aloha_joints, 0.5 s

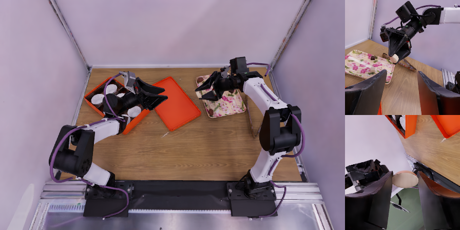R joints 9 102 84 -37 -48 55, 378 -93 224, 26 79 -55, -36 -45 -81, 40. L joints -16 86 38 74 52 -38, 317 70 302, 34 -90 28, -92 -26 28, 51. Camera -192 11 952, 53 2 -85, 1 -100 -2
[-0.277, 1.505, 0.660, 1.286, 0.901, -0.655, 0.59, 0.157, 1.785, 1.463, -0.639, -0.833, 0.967, 0.47]

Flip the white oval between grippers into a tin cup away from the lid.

[-0.277, 1.500, 0.660, 1.280, 0.898, -0.650, 0.58, 0.377, 1.689, 1.107, 0.462, -1.000, 1.750, 0.35]
